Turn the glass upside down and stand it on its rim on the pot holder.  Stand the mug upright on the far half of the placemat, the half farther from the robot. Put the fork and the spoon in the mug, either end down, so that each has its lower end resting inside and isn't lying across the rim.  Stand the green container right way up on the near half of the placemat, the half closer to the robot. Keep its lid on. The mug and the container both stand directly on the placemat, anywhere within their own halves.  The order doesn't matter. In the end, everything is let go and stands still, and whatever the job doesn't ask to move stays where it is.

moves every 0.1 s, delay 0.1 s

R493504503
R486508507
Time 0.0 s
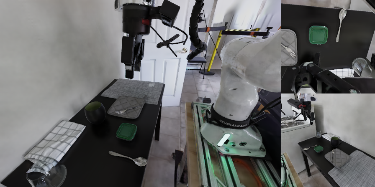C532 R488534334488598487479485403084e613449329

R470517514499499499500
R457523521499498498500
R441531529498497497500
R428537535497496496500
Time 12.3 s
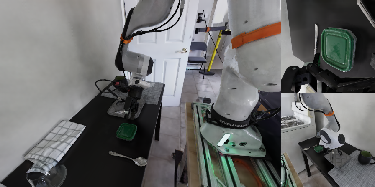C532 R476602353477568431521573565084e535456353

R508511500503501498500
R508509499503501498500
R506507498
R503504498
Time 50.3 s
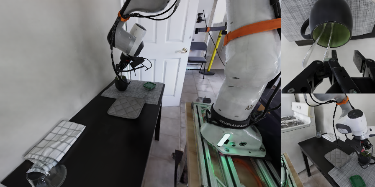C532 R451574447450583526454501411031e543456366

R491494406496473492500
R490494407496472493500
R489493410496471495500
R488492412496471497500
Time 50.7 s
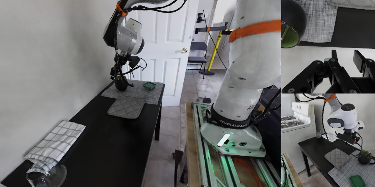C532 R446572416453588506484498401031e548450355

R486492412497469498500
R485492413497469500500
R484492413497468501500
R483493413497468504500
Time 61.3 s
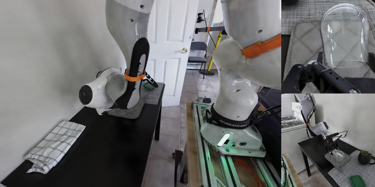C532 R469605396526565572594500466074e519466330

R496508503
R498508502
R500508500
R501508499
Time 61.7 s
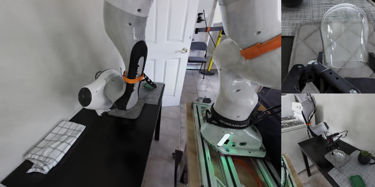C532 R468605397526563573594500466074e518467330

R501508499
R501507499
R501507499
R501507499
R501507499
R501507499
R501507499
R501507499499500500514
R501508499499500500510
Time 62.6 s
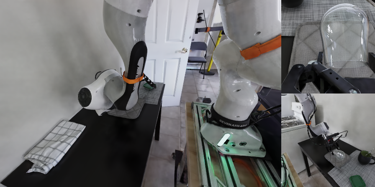C532 R468605397526563573594500466074e518467330

R500505496494500502510
R499502493490500504506
R499496493480500507500
R501490492472500510500
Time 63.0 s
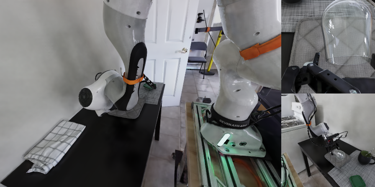C532 R466608396524567570594501467084e519467333

R505485493464500511500
R509480494461500513500
R511479494460500513500
R511479494462499514500
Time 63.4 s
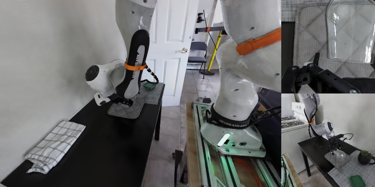C532 R465608396518587547594500465084e524462342

R509482492465498514500
R508484492467497514500
R507486492469497514500
R506486493470497514500
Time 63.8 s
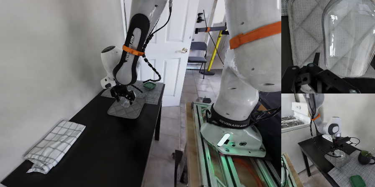C532 R466607396505600507593498464084e534457356

R505488495473497513500
R505489496475497511500
R502494494480497509500
R498498493484497507500
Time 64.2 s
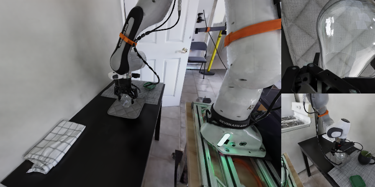C532 R468606396495599484593499464084e539457364

R496500494490497505500
R496499494494497504500
R497496495496497503500
R497493496497498502500
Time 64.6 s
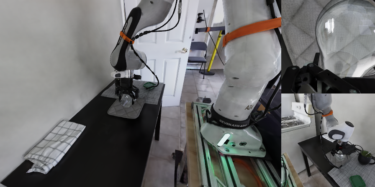C532 R468608395492597476593499464084e540458368

R498492498498498502500
R499492498498498502500
R500492499498498502500
R501494499
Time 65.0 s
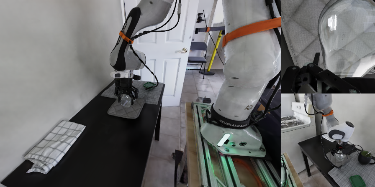C532 R467607394491596474594500466084e540459368

R502494500
R502495499
R502496499
R501498498
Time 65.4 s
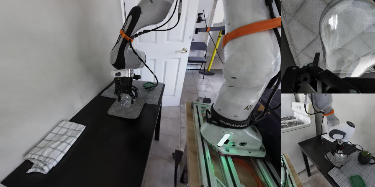C532 R467606394490596473594500467084e540458368

R502500499
R503501499
R503501499
R503501499
R502501499
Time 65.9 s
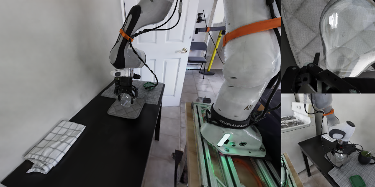C532 R467606394490596473594500467084e541458368

hold
hold
hold
hold
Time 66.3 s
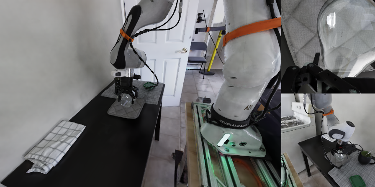C532 R467606394491596472594500467084e541458368

R499500501501501500460
R499501501501501500460
R499501501501501500460
R500501501501501500460
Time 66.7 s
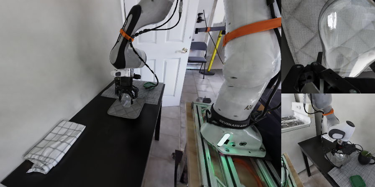C532 R467606394490596473594500467075e541458368

R500496501505501498460
R500490502510501497460
R501487503519500493490
R501485503525499491490
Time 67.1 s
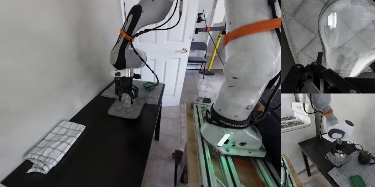C532 R467605395492597477594500466075e541457366

R501485502529499490490
R501486502530500490490
R502490503531500490490
R502494506531501490490
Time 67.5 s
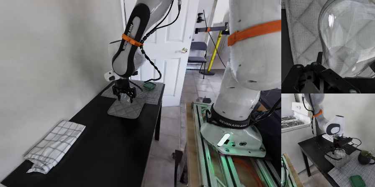C532 R468602395504599509594499467075e538454355

R502497508533501490490
R502499510534501489490
R501501513536501487490
R498504516538500486490
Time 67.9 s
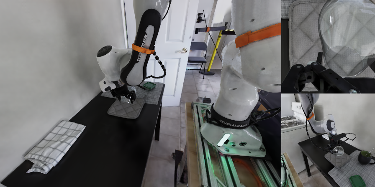C532 R470602394513593535594500466075e535454347

R493505519539500486490
R489506521540500487490
R486508521539499488490
R485510521538499489490
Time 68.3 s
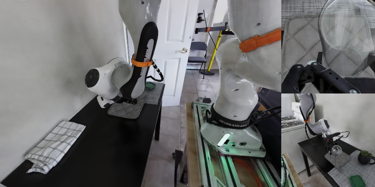C532 R473603394526570566594498465075e524461336

R484512520533498491490
R483513519528498492490
R483513518521498495490
R483511517515498497490
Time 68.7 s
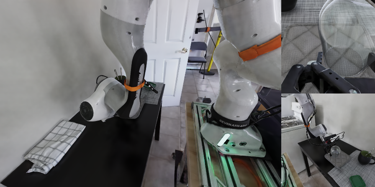C532 R473608395532550580593498464075e514472328

R484505516510498499490
R485499515508498499490
R486495513507498500490
R488493512507498500490
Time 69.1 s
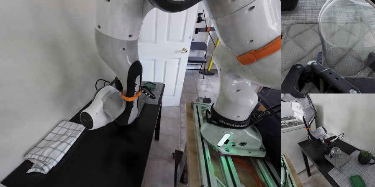C532 R472611397532547582593498464075e510477326

R489494511507498500490
R490494510507498499490
R491496508505498499490
R493499505504499500490
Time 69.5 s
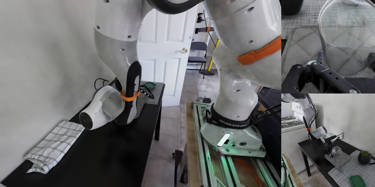C532 R470609399531544584594499465075e510478326

R496500503
R499501501
hold
hold
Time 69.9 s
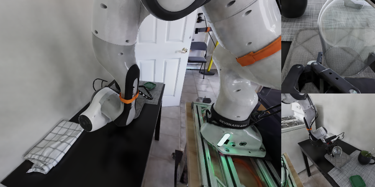C532 R469610400531542586594501466075e509480326

hold
hold
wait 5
R501499499499500500514
R501499499499500500509
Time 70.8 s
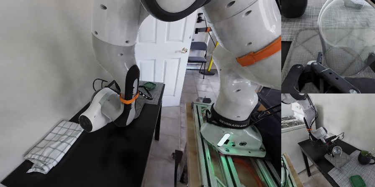C532 R469610400531542586594501466075e509480325

R499499492499500500509
R496499485
R494499476
R492499470
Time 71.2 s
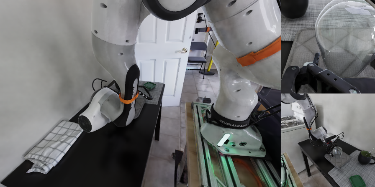C532 R468609398530541586594501467084e509479324

R490493462
R489487458
R489473459
R489461461497502499500
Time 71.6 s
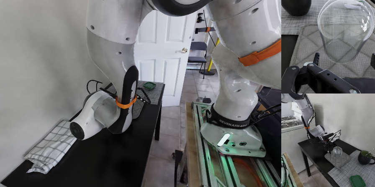C532 R464605387529540587595502467084e512477321

R492446468493501499500
R495436475489501500500
R501432484483501502500
R508431490479501504500
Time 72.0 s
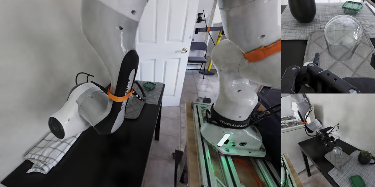C532 R458587380528544585595503468084e520467322

R512440494478501504500
R514449496479501504500
R513466496482500503500
R510479494485499503500
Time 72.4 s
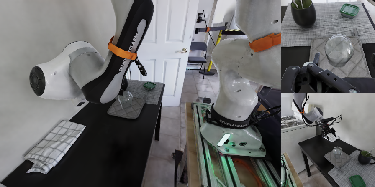C532 R460568380527558576594502465084e534454328

R507494493489499501500
R504503493492499500500
R502509494494499500500
R501511495494499500500
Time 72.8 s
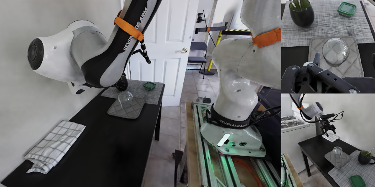C532 R461564379526562574594502465084e540450331

R500510495494499500500
R500509495495499500500
R500507497496499500500
R500504498
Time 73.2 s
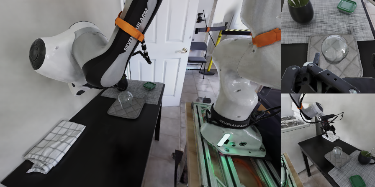C532 R461566378526565572594501466084e540450331

R500502499
hold
hold
hold
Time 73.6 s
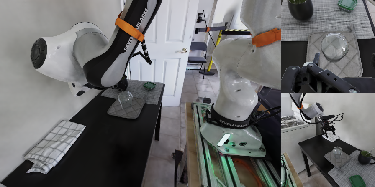C532 R461566378525566571594500466084e540450331

hold
hold
hold
hold
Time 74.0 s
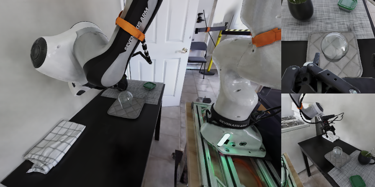C532 R461566378525566571594500466084e541450331

hold
hold
hold
hold
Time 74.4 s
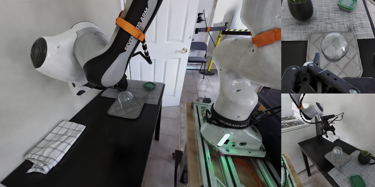C532 R461566378525566571594500466084e541450331

hold
hold
hold
hold
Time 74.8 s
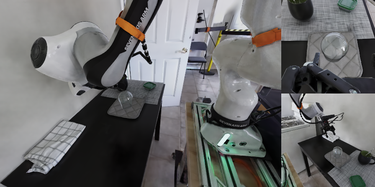C532 R461566378525566571594500466084e541450331

done
